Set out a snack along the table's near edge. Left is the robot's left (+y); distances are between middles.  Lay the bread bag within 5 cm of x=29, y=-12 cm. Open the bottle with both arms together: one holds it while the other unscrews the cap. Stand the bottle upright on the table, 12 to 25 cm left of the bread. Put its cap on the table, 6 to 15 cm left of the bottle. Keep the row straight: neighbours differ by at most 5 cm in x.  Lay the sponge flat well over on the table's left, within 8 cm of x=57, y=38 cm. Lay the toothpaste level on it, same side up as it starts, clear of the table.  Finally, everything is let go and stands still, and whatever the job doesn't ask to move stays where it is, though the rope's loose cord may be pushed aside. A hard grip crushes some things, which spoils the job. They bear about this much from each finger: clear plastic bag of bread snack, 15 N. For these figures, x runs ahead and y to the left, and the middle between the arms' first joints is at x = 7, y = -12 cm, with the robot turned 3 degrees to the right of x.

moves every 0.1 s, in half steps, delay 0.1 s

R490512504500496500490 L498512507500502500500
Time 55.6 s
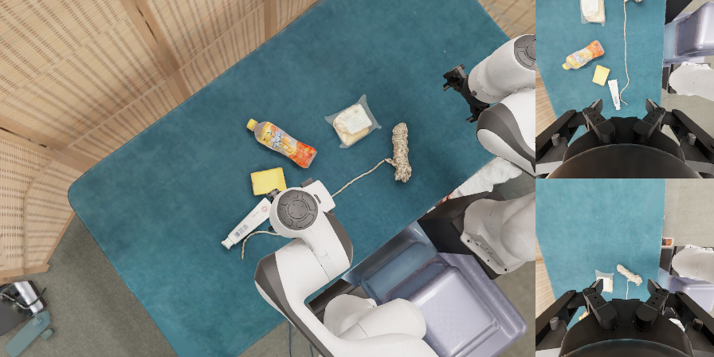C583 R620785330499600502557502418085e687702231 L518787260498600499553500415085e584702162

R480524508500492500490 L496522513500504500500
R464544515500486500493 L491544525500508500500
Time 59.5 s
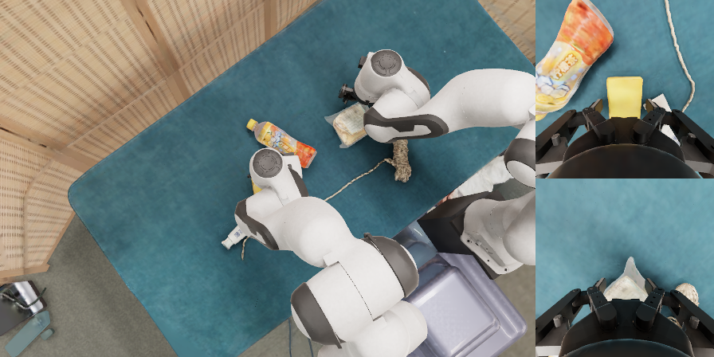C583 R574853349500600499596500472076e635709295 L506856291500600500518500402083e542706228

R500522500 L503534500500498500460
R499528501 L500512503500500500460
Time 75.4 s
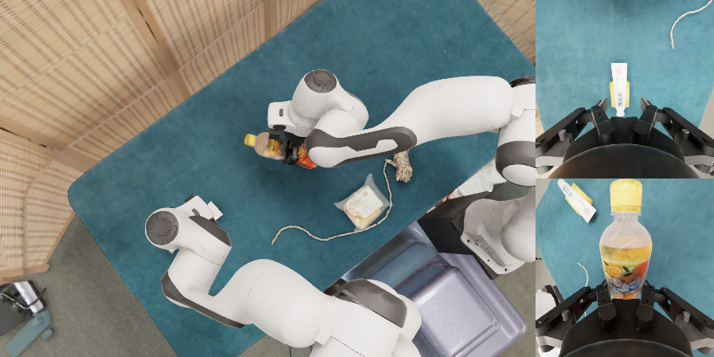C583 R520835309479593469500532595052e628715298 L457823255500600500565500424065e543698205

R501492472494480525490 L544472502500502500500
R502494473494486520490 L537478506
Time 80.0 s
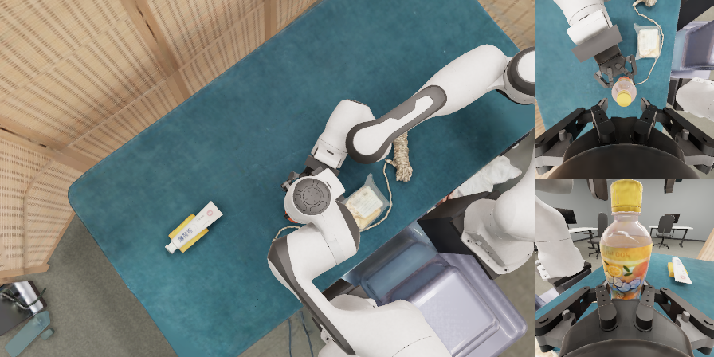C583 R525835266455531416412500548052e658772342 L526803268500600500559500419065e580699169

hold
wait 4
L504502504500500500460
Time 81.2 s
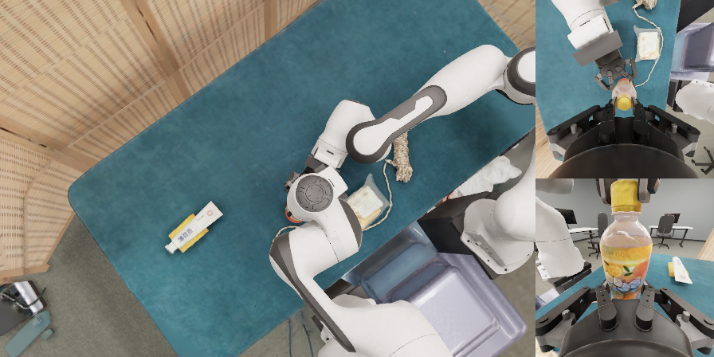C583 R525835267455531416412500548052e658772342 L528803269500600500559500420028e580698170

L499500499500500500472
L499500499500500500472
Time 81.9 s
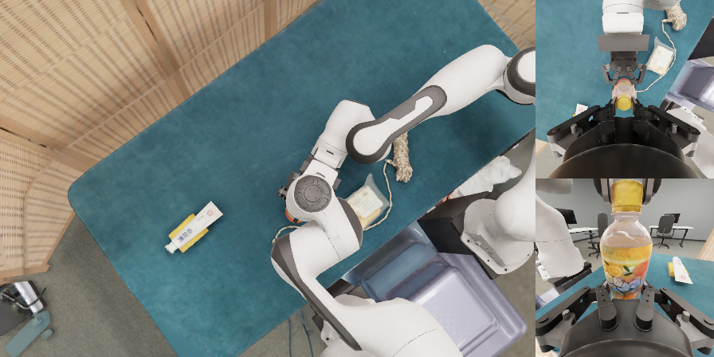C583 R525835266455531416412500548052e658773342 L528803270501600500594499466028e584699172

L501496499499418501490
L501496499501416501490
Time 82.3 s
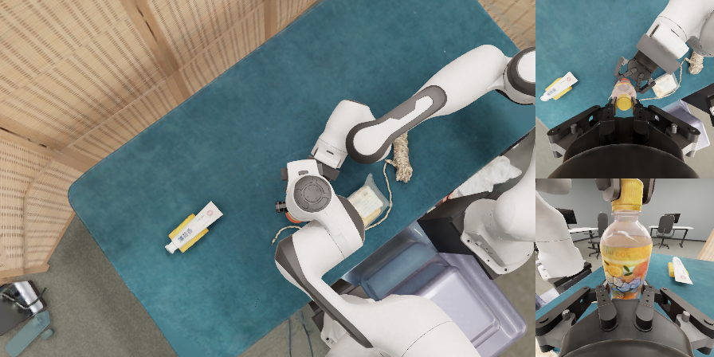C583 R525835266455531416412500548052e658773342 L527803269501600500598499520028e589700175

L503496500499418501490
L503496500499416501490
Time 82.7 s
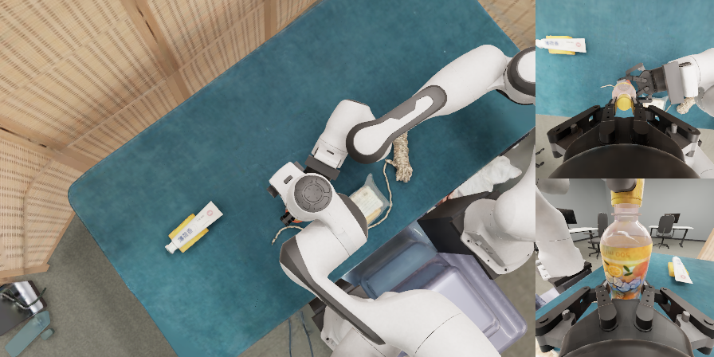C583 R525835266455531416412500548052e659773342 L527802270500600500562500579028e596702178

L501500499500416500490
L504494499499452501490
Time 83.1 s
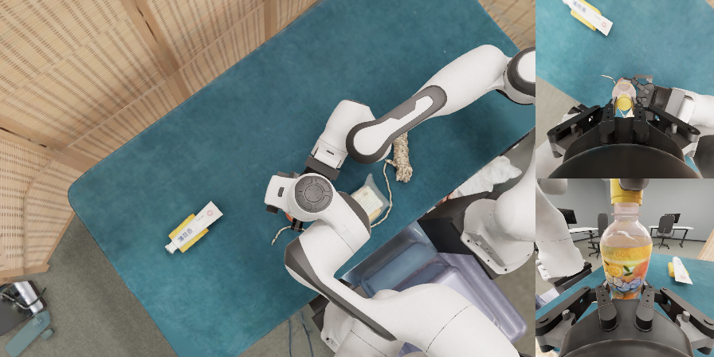C583 R525835266455531416412500548052e659773342 L527801269500600500530500595028e600703180

L503492500
hold
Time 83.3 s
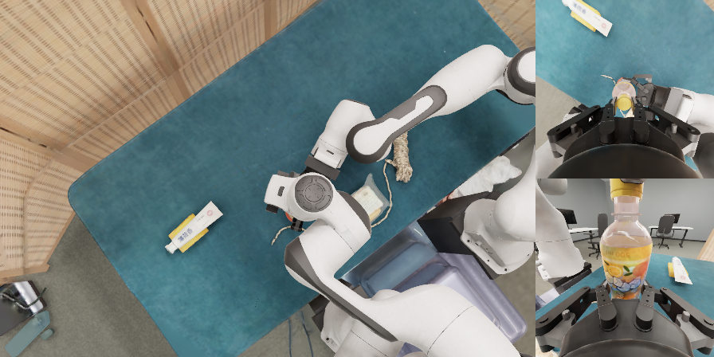C583 R525835266455530416412500548052e659773342 L527800269500600500530500595028e600703180

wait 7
L503484500
L501466499
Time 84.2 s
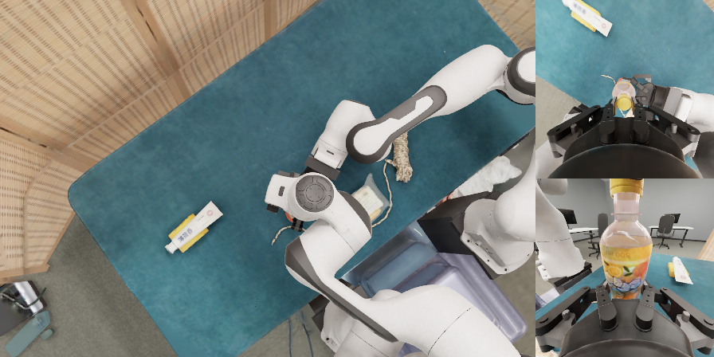C583 R525835266455530416412500548052e659773342 L527800269500600500530500595028e601704179

L482466478499492499490
L454482455497484500490
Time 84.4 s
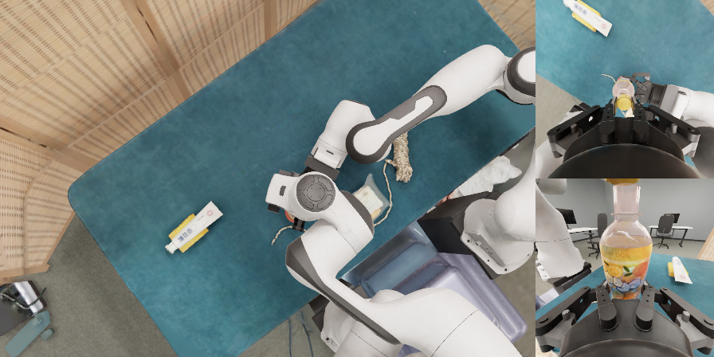C583 R525835266454531416412500548052e658773342 L528796269500600500529500596028e602704179

R504498501 L446498449496484499490
R504498499 L450506454499486499490
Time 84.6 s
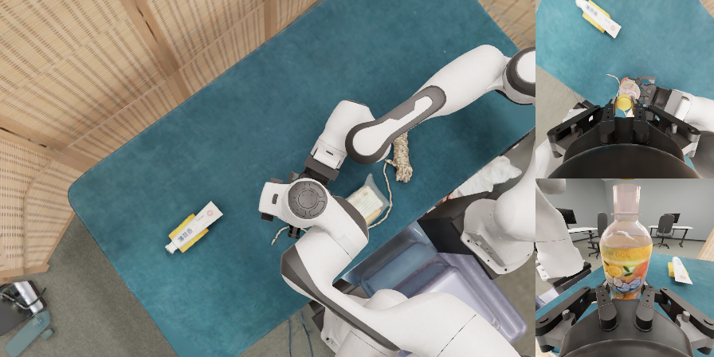C583 R525835266454531416412500548052e658772342 L523795264501600499523501597028e603705179

R504500493 L454508455497484500490
R503500492 L443516444497480500490
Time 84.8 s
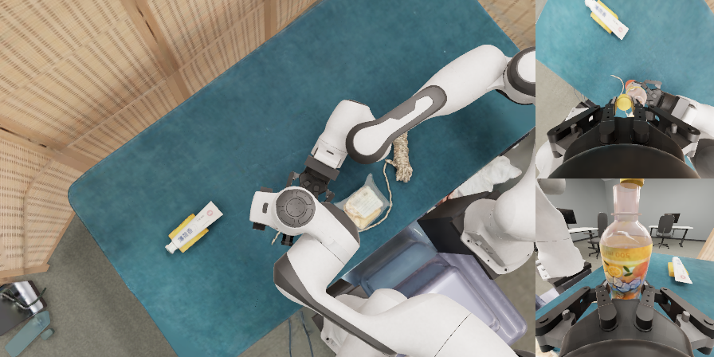C583 R525835266455531416412500548052e658772342 L519796260502600498518501598028e603705180

R500500494 L461512465497488500490
R502500490 L464510468500490500490
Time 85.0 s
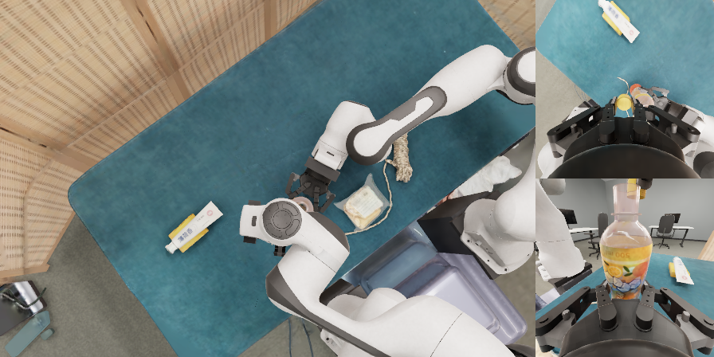C583 R525835265455531416412500548052e658772342 L514797253503600498510502599028e603704182

R502500482 L457514461497486500490
R503500475 L442520442497482500490
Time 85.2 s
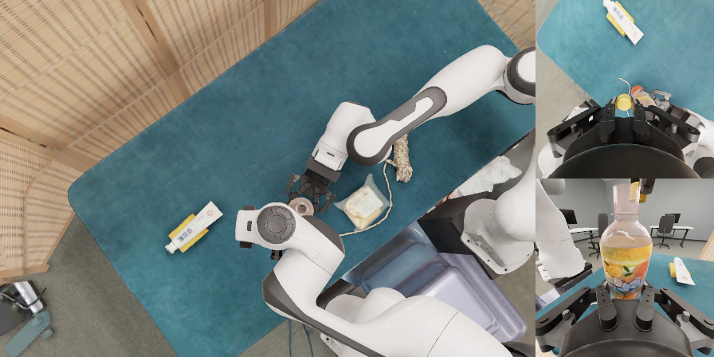C583 R526835264455531416412500548052e658772342 L512798252504600497507502600028e602704183

R502502484 L458516465499490499490
R503502483 L467520474499490499490
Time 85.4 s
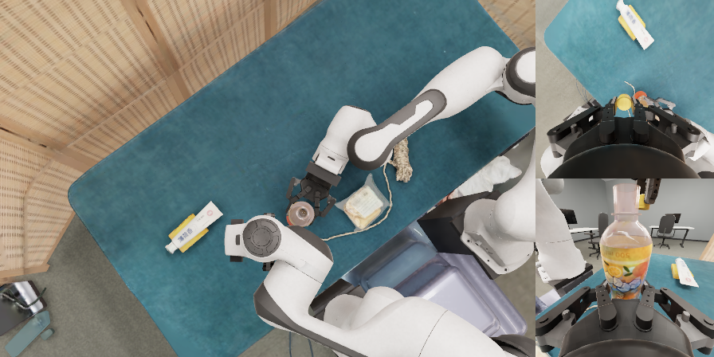C583 R526835262455531416412500547052e658772342 L507800246505600497501503600028e601703185

R505500476 L465530464497484500490
R506500463 L452542447497480500490
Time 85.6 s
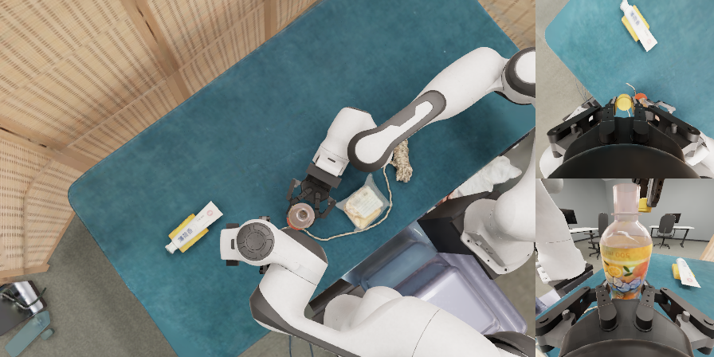C583 R526835261455531416412500547052e657772342 L505802244506600496496504600028e599702187

R502500473 L465530467499490501490
R502502479 L478536480497492500490
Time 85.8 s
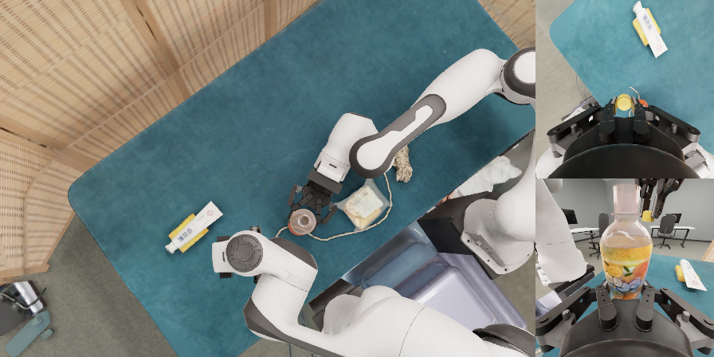C583 R527835257455531416412500547052e656772342 L501806238506600496490505599028e597701189

R503500475 L483548480497488500490
R508500462 L477572467497486500490
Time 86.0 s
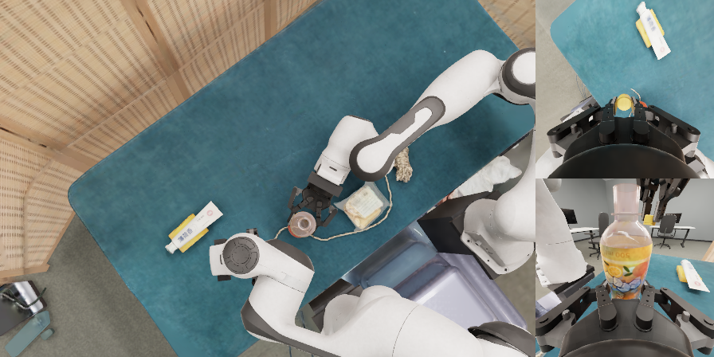C583 R528835254455531416412500547052e655773342 L500811236508600495485506599028e593699191

R503500472 L479548478499492501490
R502500476 L492542491499494501490
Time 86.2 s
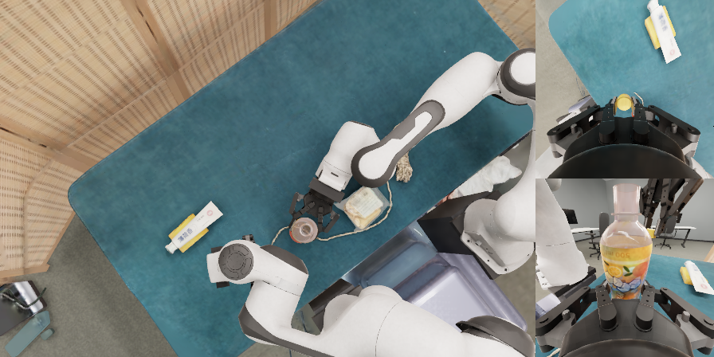C583 R528835251455531416412500547052e655773342 L498816234508600495482506598028e590698192

R505500476 L500550494499494501490
R506500463 L502578490500492500490
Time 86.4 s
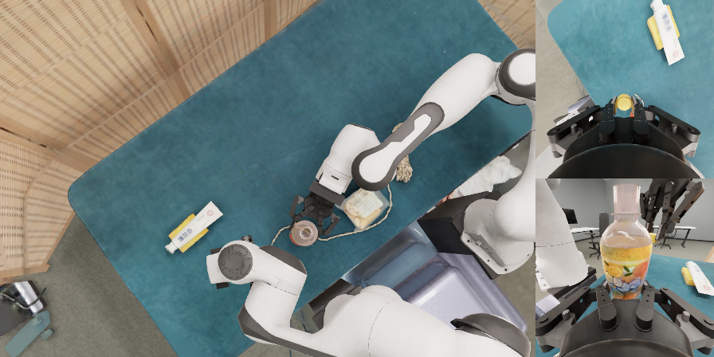C583 R528835249455531416412500547052e654773342 L498819233508600495480507598028e587697194

R502502473 L496556493
R499508484 L494546497499496501490
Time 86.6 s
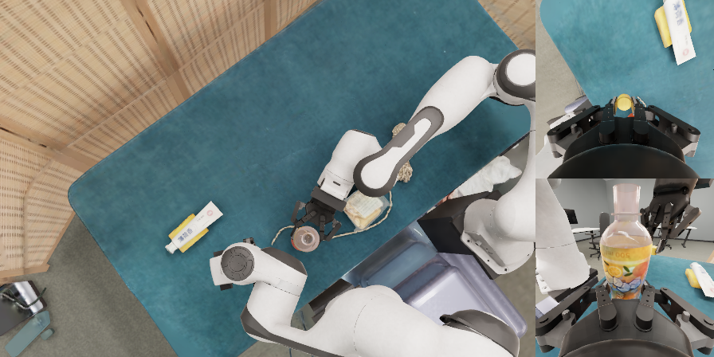C583 R529835245455531416412500547052e652773341 L499827232509599495477507597028e582696195

R502512487 L500552497499494501490
R503516480 L504578493499492501490
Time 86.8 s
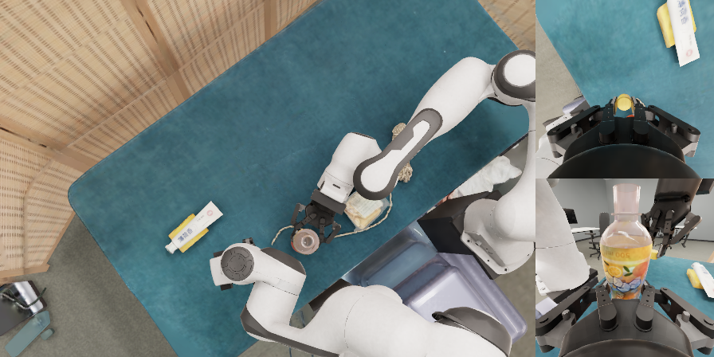C583 R529836244455531416412501548052e651774341 L499831232509599494476508597028e578695197

R500510483 L499556493
R499510493 L496544496
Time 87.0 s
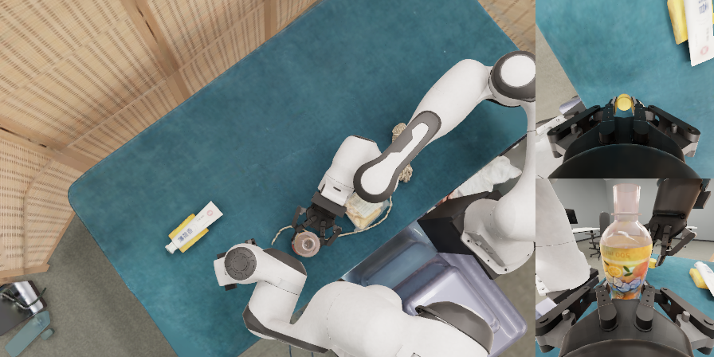C583 R530837242455531416412501548052e651775341 L501839231510599495473508596028e571695199

R499508501 L497544497
R500512500 L501562496500498500490
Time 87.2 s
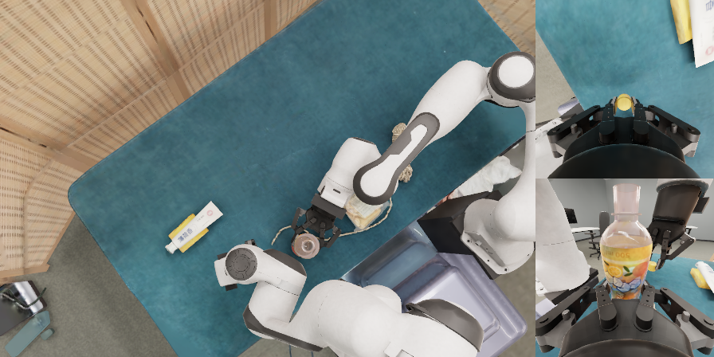C583 R530838242455531416412501548052e650775341 L501842231509599494473508596028e566694200

R500510497 L499554496
R499506496 L494526497
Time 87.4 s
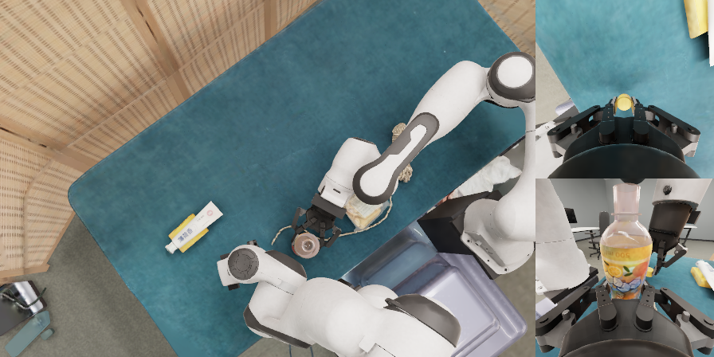C583 R530839242455531416412501548052e650776341 L502850231510599495472508596028e556695202

R499504499 L496518499
L496522499
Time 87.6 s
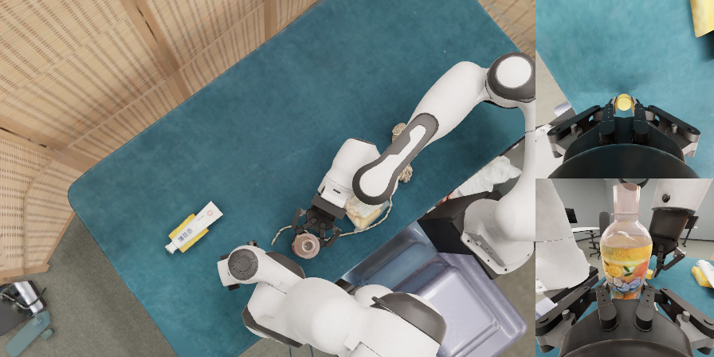C583 R530840242455531416412501548052e650776341 L502851231510599494472508596028e553695202

L497526497
R499502499 L497522500
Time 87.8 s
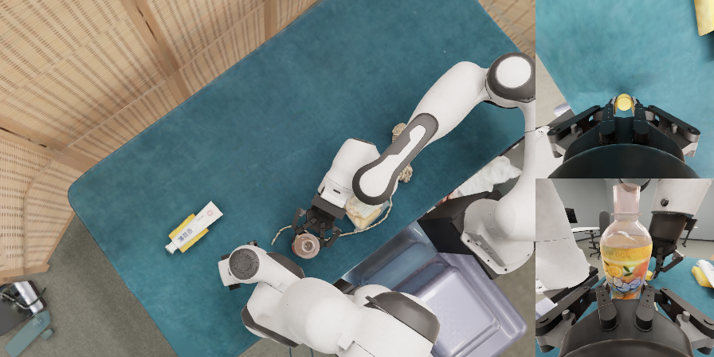C583 R530840242455531416412501548052e650776341 L502854230510599494472508596028e550696202

L496514501
L496514501
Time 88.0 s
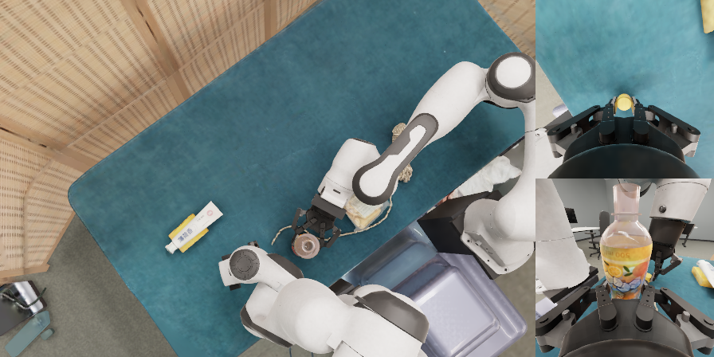C583 R530840242455531416412500548052e650777341 L502855230509599494472508596028e547696202

R499502501 L496518499
R500502500 L494516497
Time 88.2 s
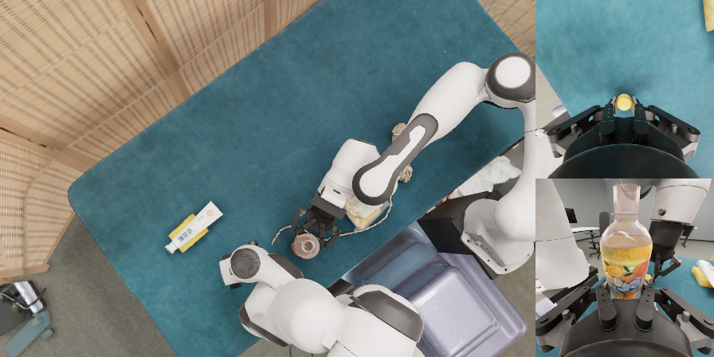C583 R530840242455531416412500548052e650777341 L502856230509599494472508596028e545697202

L496510499
L494504500
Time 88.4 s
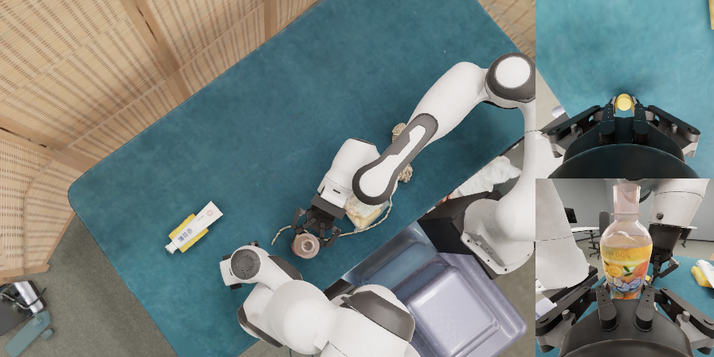C583 R530840242455531416412500548052e650777341 L502858230510599494472508596028e543697202

L496500501
L496500501
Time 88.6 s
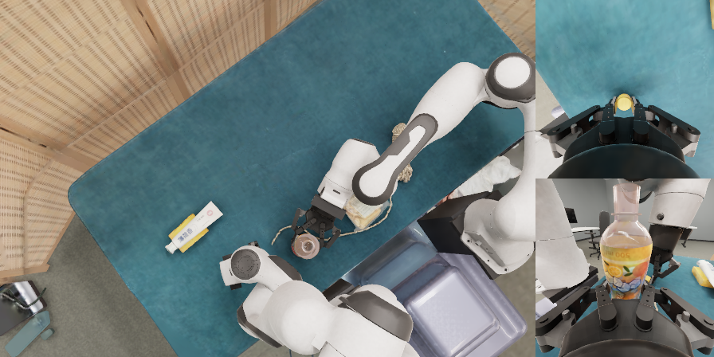C583 R530840241455531416412500548052e650777341 L502858230510599494472508596028e542698202

L496500501
L496500501
hold
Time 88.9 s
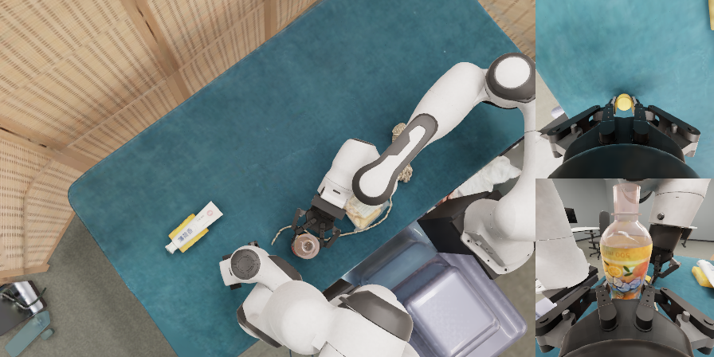C583 R530840241455531416412500548052e650777341 L502858230509599494472508596028e542698202

hold
hold
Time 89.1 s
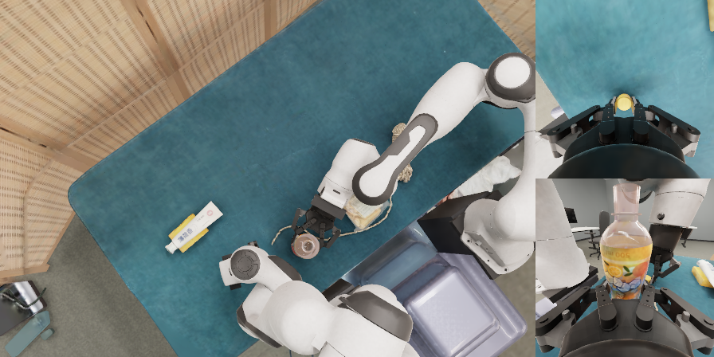C583 R530840242455531416412500548052e650777341 L502858230509599494472508596028e542698202

hold
hold
R500500500500500500533 L500500500500500500527
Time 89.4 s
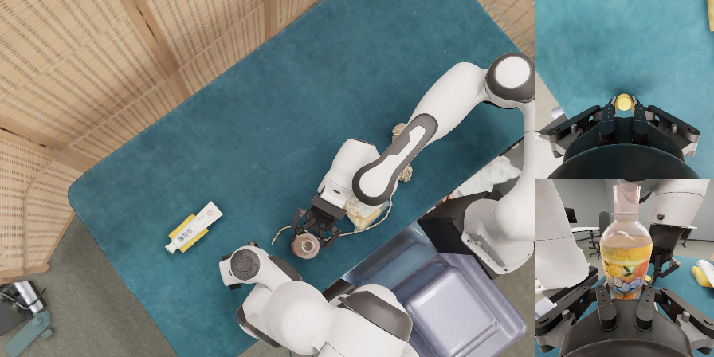C583 R530840242455531416412500548052e650777341 L502858230509599495472508596028e542698202

R500500500500500500533 L500500500500500500527
R500500500500500500533 L500500500500500500527
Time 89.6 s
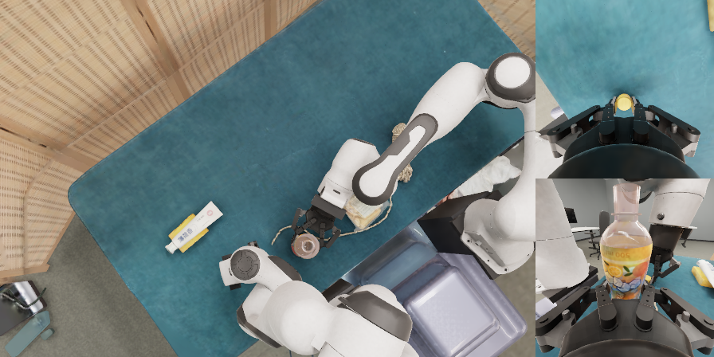C583 R530840242455531416412500548056e650777341 L502858230509599495472508596032e542698202

R500500500500500500526 L500500500500500500519
R500500500500500500518 L497492500500500500511
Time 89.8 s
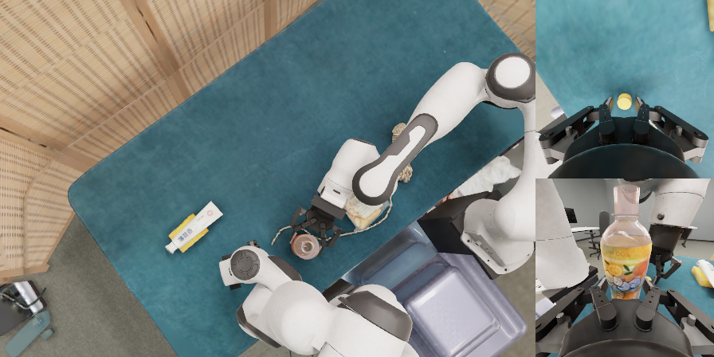C583 R530840242455531416412500548076e650777341 L502858230509599495472508596053e542698202

R500500500500500500509 L496484501
R507494516 L489458503
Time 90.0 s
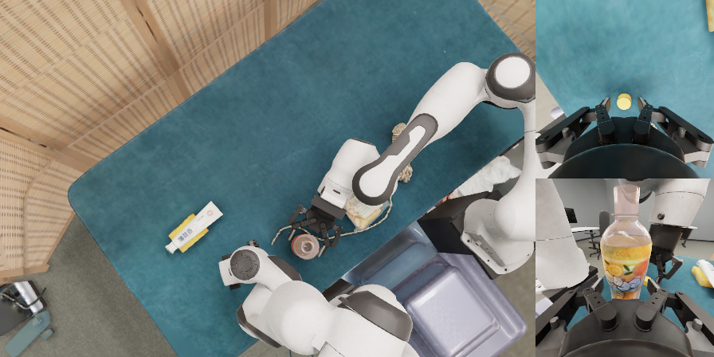C583 R530840242455531416412500548085e650777341 L501857230509599495472507596055e543697202

R515490530 L487440504
R529480550 L486436505
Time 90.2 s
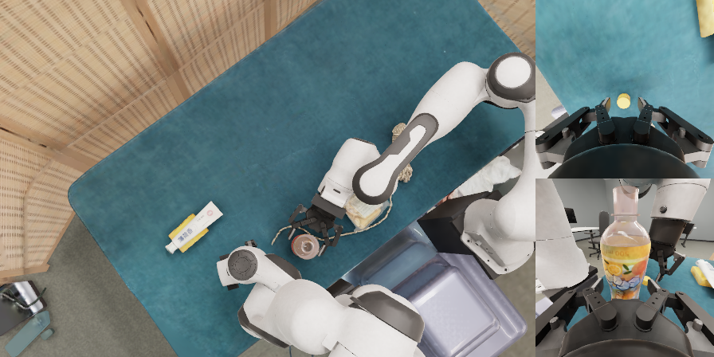C583 R530840243454531417412500548085e651777341 L500853231509599495472507596055e549696202

R534478553 L493448504
R529480544 L493464501
